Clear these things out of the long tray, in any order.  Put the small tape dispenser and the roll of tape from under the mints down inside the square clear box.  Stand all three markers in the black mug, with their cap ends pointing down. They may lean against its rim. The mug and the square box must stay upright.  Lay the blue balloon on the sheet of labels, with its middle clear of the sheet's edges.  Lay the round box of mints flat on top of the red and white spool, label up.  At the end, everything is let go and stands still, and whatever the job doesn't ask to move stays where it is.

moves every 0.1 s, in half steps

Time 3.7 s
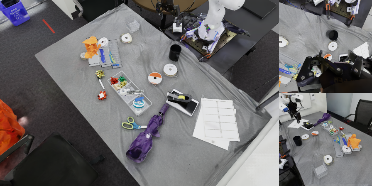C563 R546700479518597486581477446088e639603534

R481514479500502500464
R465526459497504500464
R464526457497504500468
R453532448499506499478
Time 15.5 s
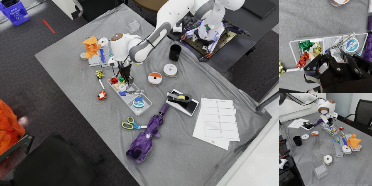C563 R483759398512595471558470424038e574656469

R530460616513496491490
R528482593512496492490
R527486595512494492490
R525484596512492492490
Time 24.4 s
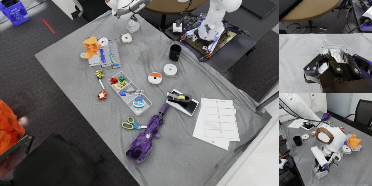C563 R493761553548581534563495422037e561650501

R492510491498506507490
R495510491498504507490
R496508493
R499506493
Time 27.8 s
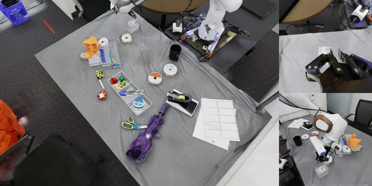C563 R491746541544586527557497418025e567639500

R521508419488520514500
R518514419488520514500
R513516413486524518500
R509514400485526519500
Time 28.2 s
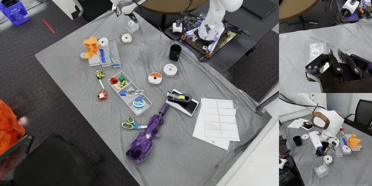C563 R494747531543588521551495414025e571635498

R508510420488520516500
R507508415486520518500
R507508410486524521500
R509508400486526521500
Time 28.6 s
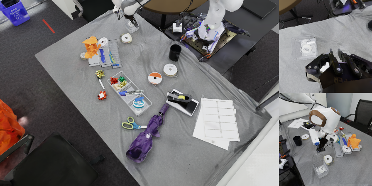C563 R495747518537592512543494410025e575631496

R509506421488522516500
R511506417488522516500
R509506411486524518500
R508506401485526519500
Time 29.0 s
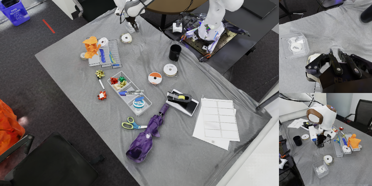C563 R496748508533594506537493407025e579627495

R508504423488522516500
R508502420488522516500
R508502414486524518500
R509504403485526519500
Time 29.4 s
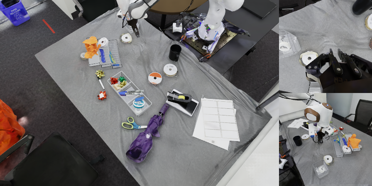C563 R498748494526597497529490405025e583623494

R508502425489522515500
R509502424489522515500
R507502418488524516500
R507502407485526519500
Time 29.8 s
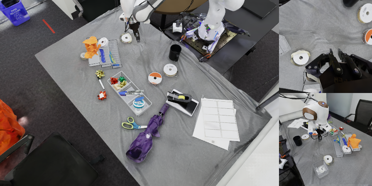C563 R499749482519598491522487403025e587621492

R508500428488522514500
R509500427488524514500
R507500421487526515500
R507500410486528518500
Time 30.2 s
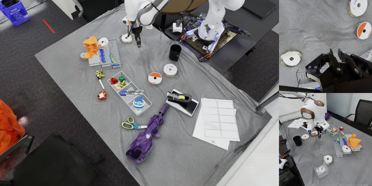C563 R500749470511598484515483403025e590619491

R506500430488522514500
R508498428488522514500
R505498425488524514500
R507498415488528516500
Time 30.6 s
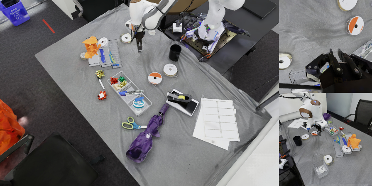C563 R501749460505598479509479403025e593618490

R506500435491522514500
R508500431491524514500
R505500428488526514500
R505498417485528516500
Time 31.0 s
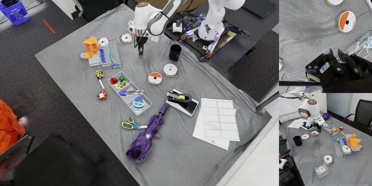C563 R503749446495596474501474404025e596617487

R506498438489522512500
R507500437489522512500
R505500434488524514500
R504500421488528516500
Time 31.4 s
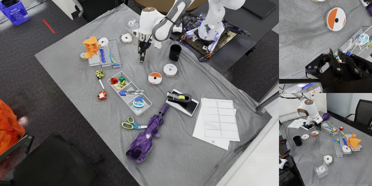C563 R504749434487594469495468405025e598617485

R503502441492524512500
R503506438492524512500
R497510435491526514500
R497512425489528515500
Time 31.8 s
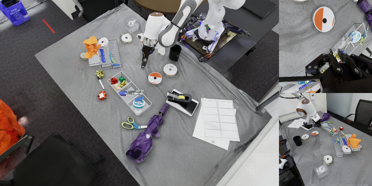C563 R506747424480592466490463407025e600618482

R494514443491522511500
R492516434491522511500
R486514434491524511500
R483514434492524512500
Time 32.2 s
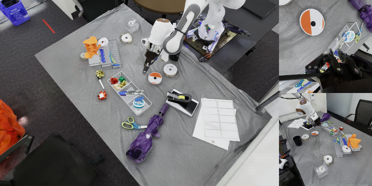C563 R509747413472589463485458410025e600620478

R486516437492524512500
R485516457494520508500
R483518467495518507500
R480516475495516507500
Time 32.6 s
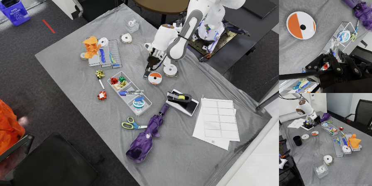C563 R510748405466586462482455413025e600622474

R480514475495516507500
R484514477495516507500
R483514481497514506500
R482514484497512506500
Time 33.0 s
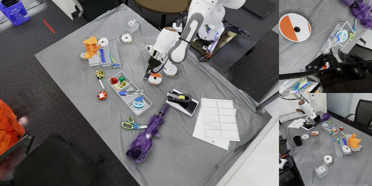C563 R510748400462584462480452414025e600624472

R482514486497512506500
R484514485497514506500
R485516492498510504500
R483516499500510503500
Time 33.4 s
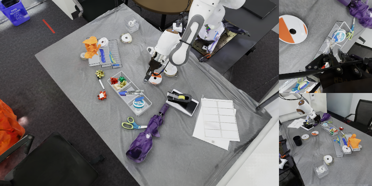C563 R510748397460583462478451416025e599626471

R483516505499508501500
R481514506499508501500
R483512508500508503500e490514492
R483512508501506501500
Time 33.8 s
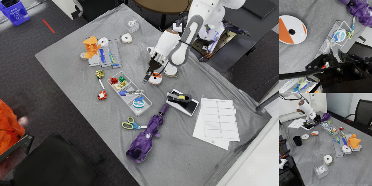C563 R509748397459583462477450416025e599626470

R486512505
R490510504
R496506501
hold
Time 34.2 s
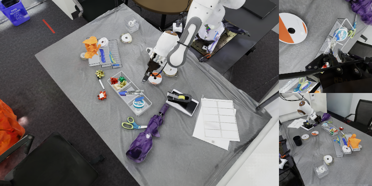C563 R507750398459583463476451416025e598628469

hold
R501496499
hold
hold
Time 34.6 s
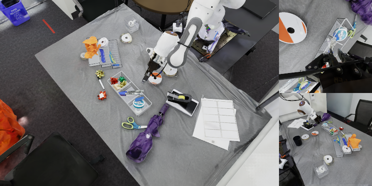C563 R507750398458583463476451416025e599628468

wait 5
R498520489
R494538476
R493538474
R489548470
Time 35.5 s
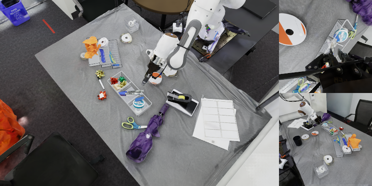C563 R507753396459583463476451416025e598630467

R485548468499502499500
R483544469
R483540472
R487534474
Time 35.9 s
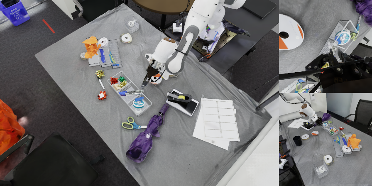C563 R506758393459584464476452416025e596635464

R488528475
R490522480
R492520483
R494520484
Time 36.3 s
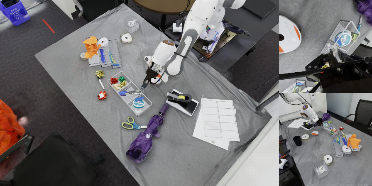C563 R506761391459584464476452416025e595638462

R495522486
R494522487
R492516491
R492512494
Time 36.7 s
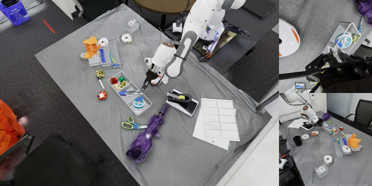C563 R506764390460584463476452416025e594640461

R492506497
R492504497
R492504497
R494504497
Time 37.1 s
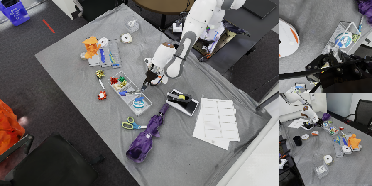C563 R505764389459584463475451416025e593640461

R494504497
R496504498
hold
hold
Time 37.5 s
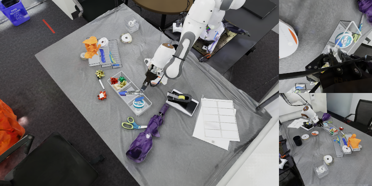C563 R505765389459583463474451417025e592641461

hold
hold
hold
R501498501500500500474
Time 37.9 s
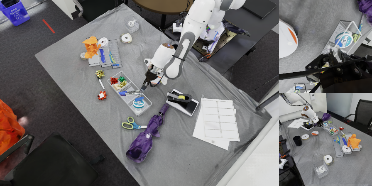C563 R505765389459583463475451417024e592641461

R501498501500500500474
R501498501500500500478
R501498501500500500487
R501498501500500500487
R501498501500500500487
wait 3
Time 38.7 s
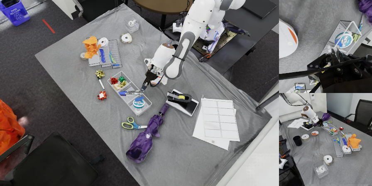C563 R505765389459583463475451417013e592641461

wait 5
R510480508
R519460515
R523424520
R527394521
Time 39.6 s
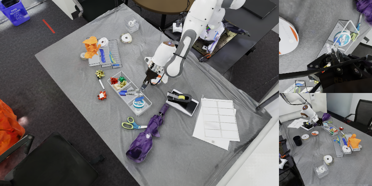C563 R505761390458583463475451417013e593639462

R546382536503498492490
R568382554505496485490
R587410572508496476490
R596436585508496474490
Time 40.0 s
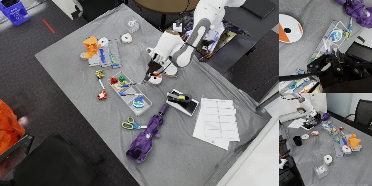C563 R510743394461584464478453415013e607625467

R598454590510498472490
R577474570507500478490
R577478567508498479490
R580478568510496478490
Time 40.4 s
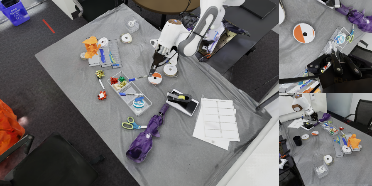C563 R519738404469589466477458412013e614616475

R584476575510496475490
R569478559507498478490
R574476560505500479490
R578474565507498478490
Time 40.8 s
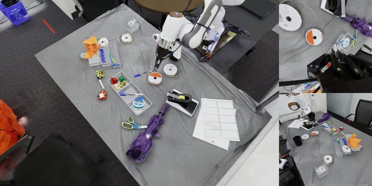C563 R527735412477592469477464409013e617610484

R584472572508498476490
R571478557505500479490
R575476559505500479490
R579476563507498478490
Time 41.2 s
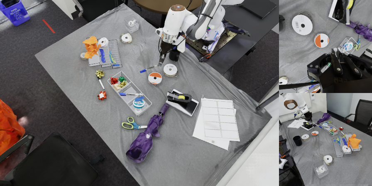C563 R535731420484595473478470407013e619605497

R584472572508498476490
R571476557505500479490
R571474560505500479490
R572474567507500478490
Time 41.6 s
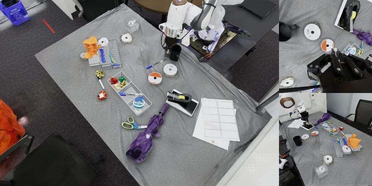C563 R544728428493597476479475406013e619603511

R576474577510500478490
R561478561508502482490
R562474562508500482490
R569476567509500481490
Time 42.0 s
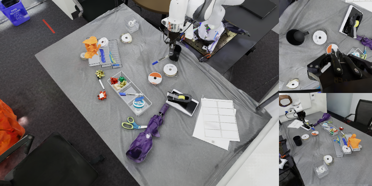C563 R552725436502598478480479404013e621602524

R572476573511500482490
R559480562511502485490
R552480558509502486490
R547484555509502486490
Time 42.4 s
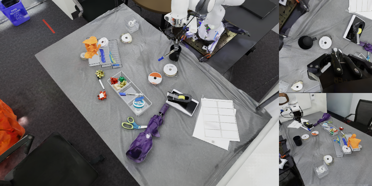C563 R560721443510598481482483403013e624603534

R541488552509504489490
R537492547510504491490
R532494541510504493490
R528496537510504493490
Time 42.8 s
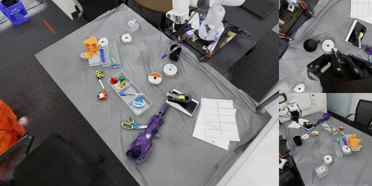C563 R564719447514597482484485403013e626604539

R524498535510506493490
R521498535510506493490
R518498535510506493490
R518498535512506495490
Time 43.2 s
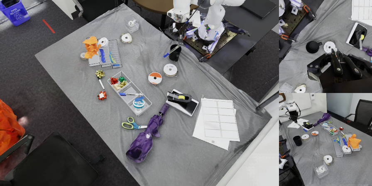C563 R567718449516597483484486402013e628605542

R514500530510506496490
R510502526509506498490
R507504523509508498490
R506506522510508499490
